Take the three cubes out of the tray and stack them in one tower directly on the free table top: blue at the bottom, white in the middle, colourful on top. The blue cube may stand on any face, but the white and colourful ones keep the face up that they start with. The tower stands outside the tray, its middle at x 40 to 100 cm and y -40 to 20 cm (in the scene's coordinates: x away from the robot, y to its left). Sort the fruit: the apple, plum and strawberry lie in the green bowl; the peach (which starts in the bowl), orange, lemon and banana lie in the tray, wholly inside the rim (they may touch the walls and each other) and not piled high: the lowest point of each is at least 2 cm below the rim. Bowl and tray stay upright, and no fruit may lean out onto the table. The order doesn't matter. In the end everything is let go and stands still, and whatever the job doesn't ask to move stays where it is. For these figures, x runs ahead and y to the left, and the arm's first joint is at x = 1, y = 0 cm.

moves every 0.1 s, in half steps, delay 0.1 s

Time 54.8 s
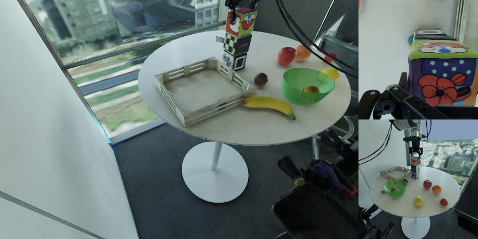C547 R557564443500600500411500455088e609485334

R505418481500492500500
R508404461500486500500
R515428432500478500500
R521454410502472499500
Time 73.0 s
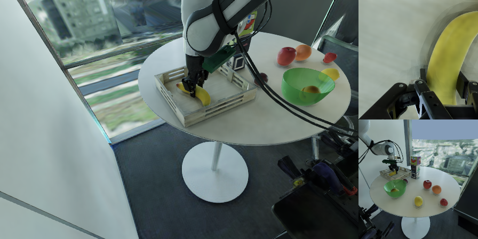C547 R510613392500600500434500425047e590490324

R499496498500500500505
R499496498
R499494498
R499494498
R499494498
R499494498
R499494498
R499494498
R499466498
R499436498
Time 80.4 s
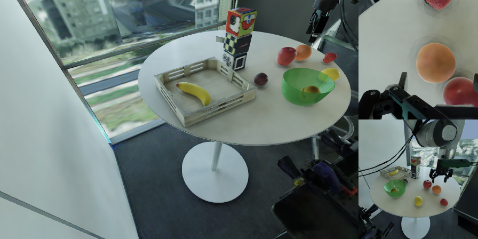C547 R637592449500600500464500407088e635481338

R498496497
R498498497
R498498497
R498498497
R498498497
R498498497
R500498496
R500498496
R500498496
R500498496
R500498496
R500498496
R500498496
R500498496
R500500496
R501500497
R501502497
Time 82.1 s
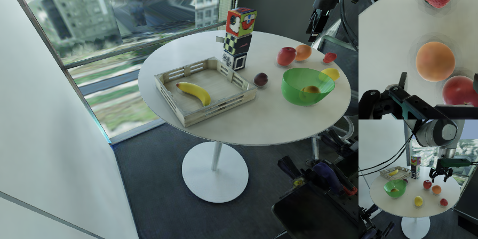C547 R637591449500600500464500407088e635481337

hold
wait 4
R499526503
R497552504
R497570506
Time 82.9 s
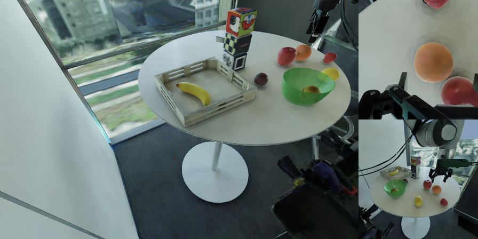C547 R637592448500600499464499407088e635481337

R497580511
R497578515
R499556519
R499546519
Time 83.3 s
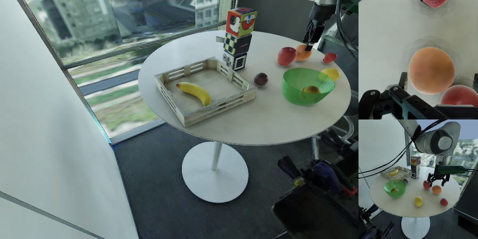C547 R636602446500600498464499407088e635483340

R500538521
R499536519
R499536519
R501532518
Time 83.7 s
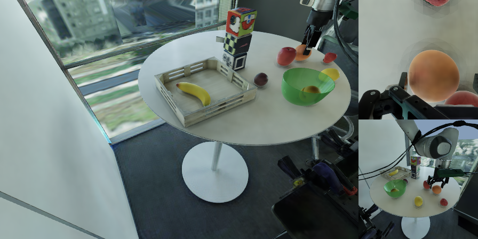C547 R636606446501600498464499407088e634485341

R500530516
R500532516
R500532516
R500532516
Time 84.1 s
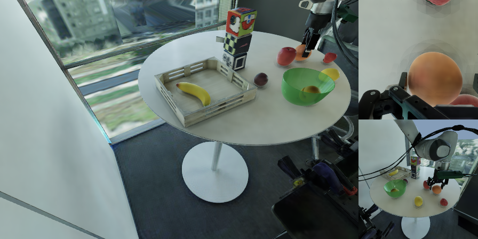C547 R636608446501600498464499407088e634486342

R500528516
R500522516
R500518516
R500516516
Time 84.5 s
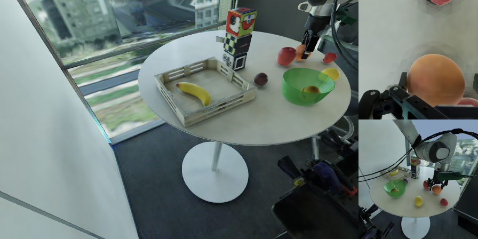C547 R636610446501600499464499407088e634487343

R499514514
R500510512
R499504510
R500500509
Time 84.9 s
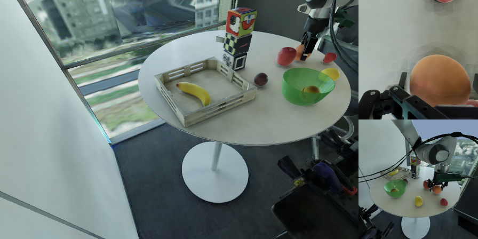C547 R636612447500600500464500407088e634488343

R499496507
R500496504
hold
hold
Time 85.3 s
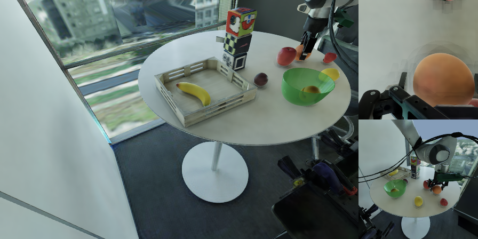C547 R636611449500600501464501407088e634488344

hold
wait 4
R501500497497500499460
R501500497497500499460
R499500498498500501460
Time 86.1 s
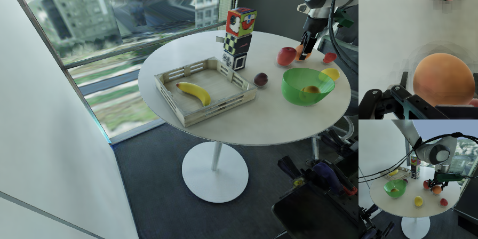C547 R636612448500600500464500407080e634488344

R500500500500500500460
R500502500500500500460
R499502498500500500460
R499502498500500500460
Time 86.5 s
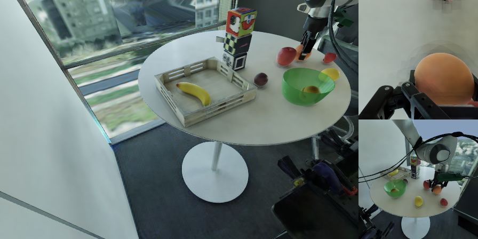C547 R636611448500600500464500407067e634488344

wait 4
R499474498
R499446498
R490402487
R482362476
R461350446
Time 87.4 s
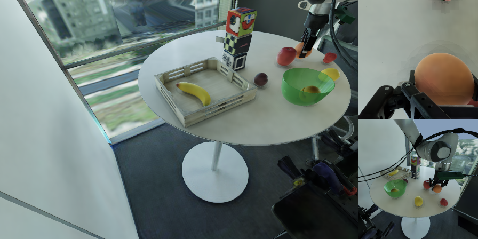C547 R635605449500600499464499407067e634485341

R443354417
R434394397
R434430386
R443456385499504494490
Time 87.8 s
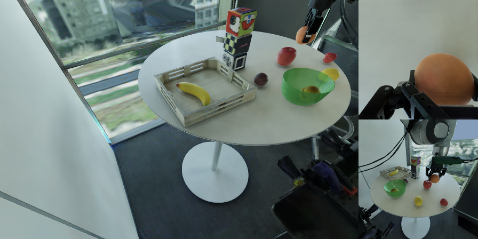C547 R625587441497600500465499406067e633476331

R467474408499504494490
R470482414502504495490
R468486417503504494490
R458488411506504494490
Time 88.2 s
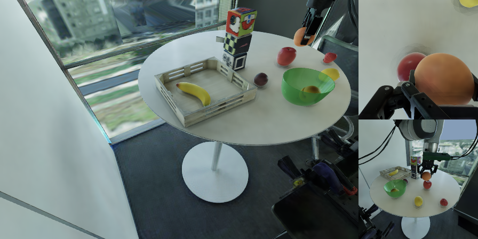C547 R619586431498600497465496406067e631470324

R467488429508504493490
R462488427508504493490
R459488427508504493490
R449492421508504493490
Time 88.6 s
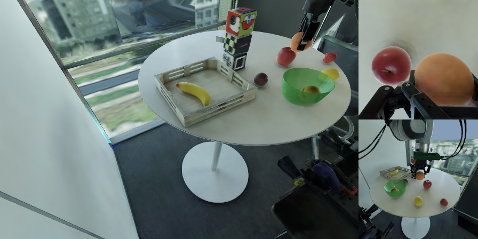C547 R610586420498600496465496406067e630466318

R462490436509504495490
R454490438509504495490
R451492440507506496490
R441494439507506496490
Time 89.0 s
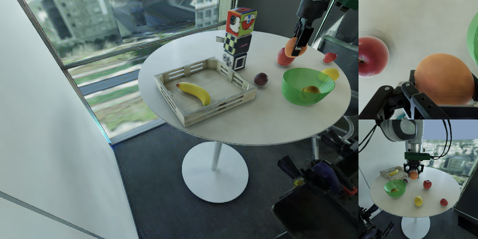C547 R603587413498600496465496406067e629464313

R455492452507504496490
R449492458509504495490
R442492461509504495490
R430494461509504495490
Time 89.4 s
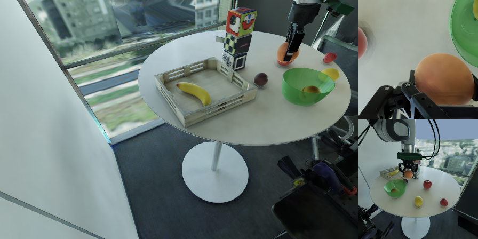C547 R592588406499600496465496406067e627463311

R446494468509504495490
R442494478509504495490
R438496484507504496490
R425498489507504496490
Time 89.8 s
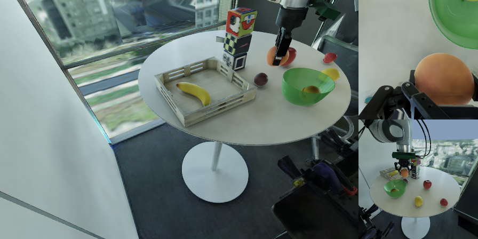C547 R582589402499600496465496406067e625463310

R441500496507504496490
R434502509507504496490
R428504519507504496490
R416506526507504496490
